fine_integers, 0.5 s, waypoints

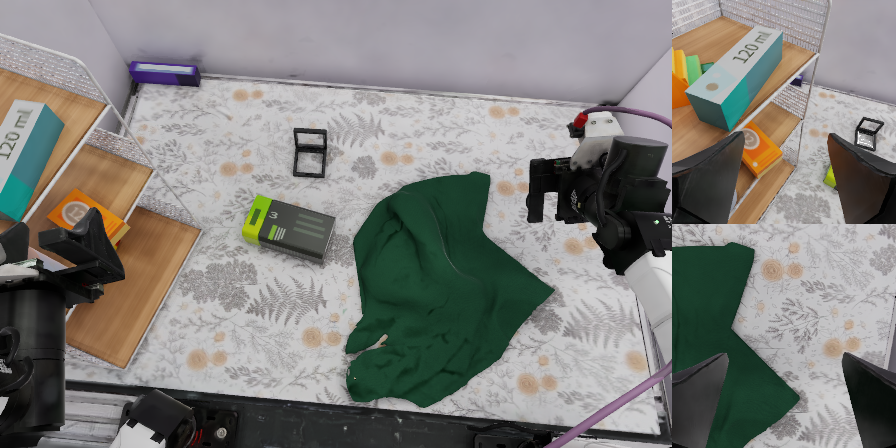R 413 -306 202, 72 0 -70, 14 -98 15, 92. L 200 339 443, 95 32 -2, 32 -95 6, 70. Camera 54 50 854, 39 2 -92, 8 -100 2
41255,-30576,20172,28073,2828,11829,9189,20022,33853,44337,-20845,-4015,-20535,7043

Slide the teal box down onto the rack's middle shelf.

41256,-30575,20175,28067,2823,11844,9188,19644,38430,45241,-20393,-4588,-19241,7032
